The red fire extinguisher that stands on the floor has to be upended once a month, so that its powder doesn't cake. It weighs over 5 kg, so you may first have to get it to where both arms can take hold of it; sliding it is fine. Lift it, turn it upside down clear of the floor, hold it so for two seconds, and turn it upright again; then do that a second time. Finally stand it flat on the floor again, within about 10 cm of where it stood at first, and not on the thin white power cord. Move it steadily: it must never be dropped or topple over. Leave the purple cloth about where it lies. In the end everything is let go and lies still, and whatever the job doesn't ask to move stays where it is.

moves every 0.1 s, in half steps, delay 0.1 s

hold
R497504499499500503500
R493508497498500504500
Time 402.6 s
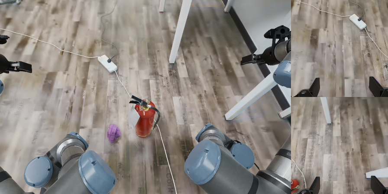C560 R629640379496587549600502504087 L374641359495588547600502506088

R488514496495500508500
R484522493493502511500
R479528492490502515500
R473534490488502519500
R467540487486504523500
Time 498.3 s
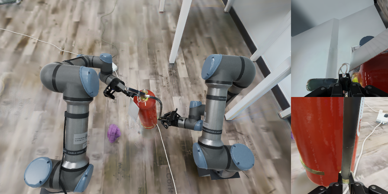C560 R537786369424553536537490592014 L492692363566467433544590498010

R479506489493496511490 L514488503494498509491
R482506490495496510490 L513488502494498509491
R483504491495496510490 L511488503494498509491
R483504491496496509490 L510490501495498508491
R486504492495496508490 L508490502494498506491
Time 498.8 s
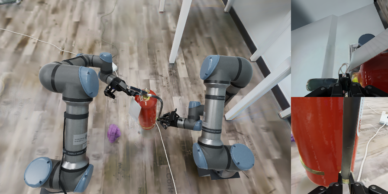C560 R535787368420550534536494593014 L494691364569468435539592497010

R486504492495496508490 L507490500496500505491
R489502493497496507490 L507490500496500505491
R488502491495498508490 L506490499496500505491
R490502492497498507490 L506490499496500505491
R490502492497498507490 L506492499
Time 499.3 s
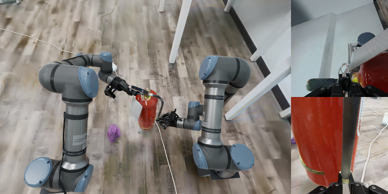C560 R534788368418548532535496594014 L496690364571469436537593496010

R490502492497498507490 L504492500496500505491
R490502495497496507490 L504492500
R490502495496496505490 L504492500496498505491
R490502495496496505490 L506492499
R489502493496496505490 L506492499
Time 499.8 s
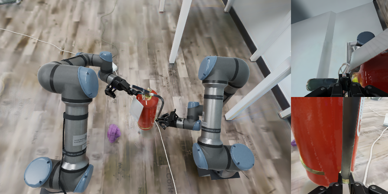C560 R532788367417546531533498594014 L497690365572471437534594495010

R490502492497498507490 L505492497496498505491
R491500494 L503492498
R493500492 L501492497
R495500496 L499494498
R497500495 L498496497
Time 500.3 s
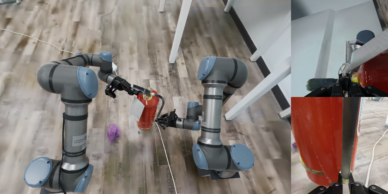C560 R531788367416545530533499594014 L498690365573471438533594495010

R497500495 L496496498
R497500495 L496496498
R497500495 L496496498
R499500494 L496496498
R500500496 L496496498
R500498496 L496496498
L496494498
L496494498
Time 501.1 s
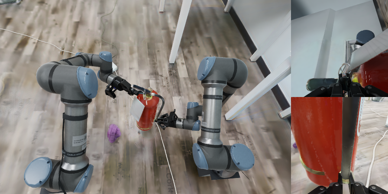C560 R531788367415545529533500594014 L498690365574471439532594495010

L496496498
R499504494 L495500496
R497508490 L493504492499504498491
R494516483500502500490 L492514486
R491524477500504500490 L490520483499508498491
R491530473499506498490 L488528479499508498491
R491536473499508498490 L487532478499510498491
R492538472499508498490 L487534478497510499491
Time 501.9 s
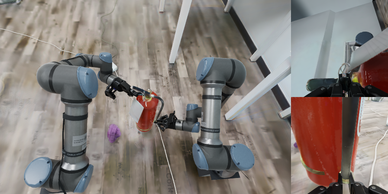C560 R530791364416544531534500594014 L497692363572472437532594495010

R492540472499508498490 L487536478497510499491
R492540472500508500490 L488538479497510499491
R493540474500508500490 L489536481497510499491
R495532480500508500490 L491528485497508499491
R495530484500508500490 L492528486497508499491
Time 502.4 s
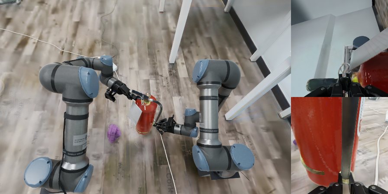C560 R529797360417544534538500593014 L496698360569472434532594493010

R496530486499508498490 L493526488497508499491
R497530488499506498490 L494526490497508499491
R498530489499506498490 L495526491497508499491
R499528491500506500490 L494524494499508498491
R499526491 L494522494499508498491
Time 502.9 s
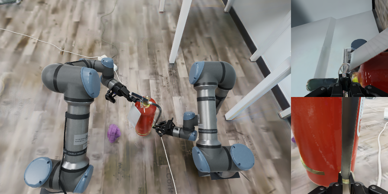C560 R528801358418545536541500591014 L495702359568471432532594492010

R499524491500506500490 L494520494499508498491
R500518493 L495516496499506498491
R501516495 L495514496
R500516496 L496512498
R501516497499504498490 L496512498498504501491
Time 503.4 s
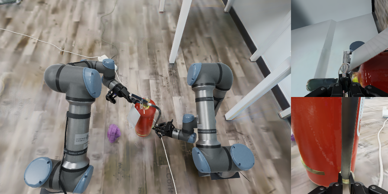C560 R528804357419544538543500590014 L495705359566471430532594491010

R501516497 L496512498
R501514497 L496510498498506501491
R502512499 L496510498
R500512500 L496508498
R501510502 L498508497
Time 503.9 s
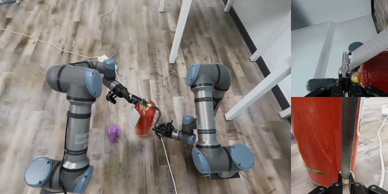C560 R528806356420545539544501590014 L495707359565472429531594491010

R501510502 L499508498
R501510502 L499508498
R501508502 L499506498
R501508502 L498506497
R501508502 L496506498
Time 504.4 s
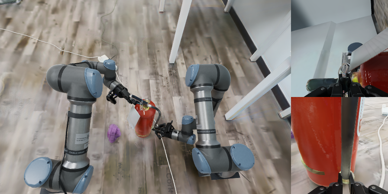C560 R528807356420545539544501590014 L495708359565472429531595491010

R501508502 L496508498
R501510502 L496508498
R501508502 L496506498
R501508502 L496506498
R501506502 L496506498
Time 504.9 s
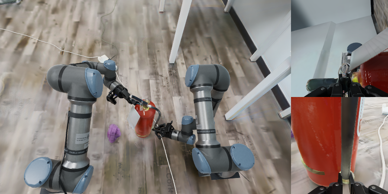C560 R528808356420545539544501590014 L495709359565472429531595491010

R501506502 L496506498
R501504502 L496506498
R501504502 L496504498
L499502498
L499502498
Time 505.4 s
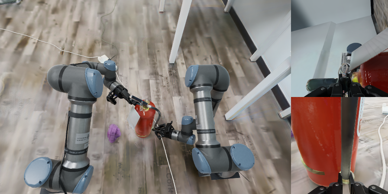C560 R528809356420545539544501590014 L495710359564472429531594491010

hold
hold
hold
hold
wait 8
R501500502502502499514 L500500500500498500528
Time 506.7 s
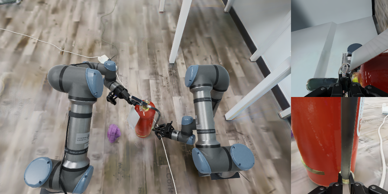C560 R528809356420545539544501590014 L495710359564471429531594490010

R501500502502502499510 L500500500500498500528
R501500502500500500510 L500500500500498500528
R501500502500500500510 L500500500500498500528
L498500501500500500519
hold
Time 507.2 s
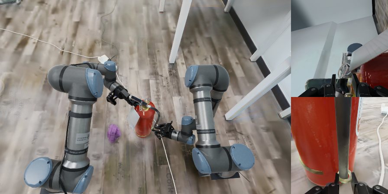C560 R528809357420545540545500589023 L495710358564471429532594489038

R498498497
hold
hold
hold
hold
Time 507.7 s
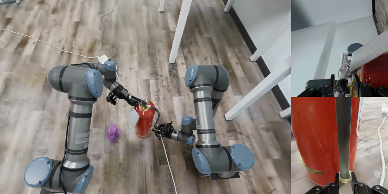C560 R528809356420545539544500590023 L495710359564471429532594490037

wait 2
R509494495 L494504509
R520490490 L487508517
R520490490 L486508515
R525486487499500498510 L480512521
R527482483498500497510 L478514525
R531480481497500495510 L474516530
R532478483497500495509 L472516531
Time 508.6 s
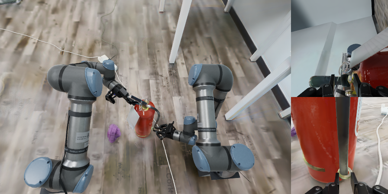C560 R532807355420546539544500590033 L492711362564471429532594490037

R533474485497500490511 L472516531
R533470485496500489510 L470516532
R533470485494500487510 L472516531
R531470486494500487511 L472516531
R528476488494502490500 L478514525
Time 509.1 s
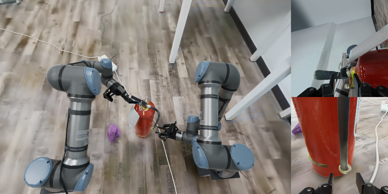C560 R536802352423551538544500590044 L488713367564471429532594490037

R524478490494502490500 L478514522500500500507
R523480491494502490500 L480512521500500500507
R521482492496500489500 L480512521500500500507
R521482492497500490500 L482512520499500498507
R518484491497500490500 L483512518
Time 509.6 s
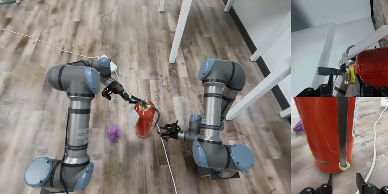C560 R540799351425556537544500590044 L484714370564471429532594491045

R516484492498500492500 L484510517
R515486493496500493500 L486510515
R513488494496500493500 L487508513
R512490497497500495500 L488508512
R512490497497500495500 L490508511
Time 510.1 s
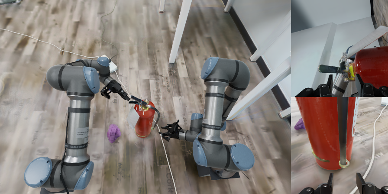C560 R542797349427559535544500590044 L482715373564471429532594490045

R510492497 L490508511
R510492497499500494500 L491508508
R510494497 L491506508
R508494498 L492506507
R508494498 L494506506
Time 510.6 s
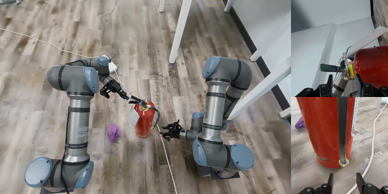C560 R543796349429561535544500590044 L481716374564471429532594490045

R508494498498502497500 L494506506
R508494498 L494506506
R508496498 L494506506
R506496499498500497500 L494506506
R506496499 L494506506
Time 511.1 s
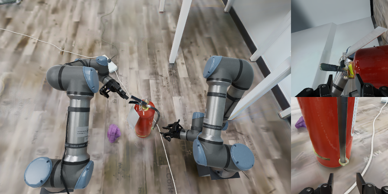C560 R544795348429562535544500590044 L480716375564471429532594490045

R506496499 L494506506
R506496499498500497500 L494504506
R506496499 L496504505
R508496498 L496504505
R506496499 L498504504
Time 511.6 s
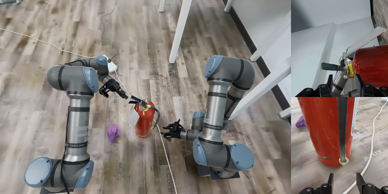C560 R544794348430563534544501590044 L479716376564471429532594490045

R504498500 L497504502
R504498500 L498504501
L498504501
L500504500
hold
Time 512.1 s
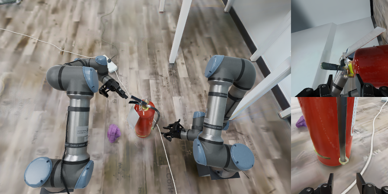C560 R545793348430563534544501590044 L479717377564471429532594490045

hold
hold
hold
hold
hold
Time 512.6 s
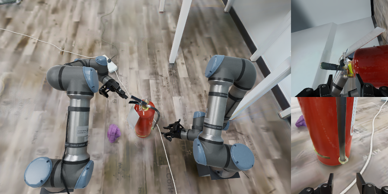C560 R545793348430563534544500590044 L479717376564470429532594490045

hold
hold
hold
hold
hold
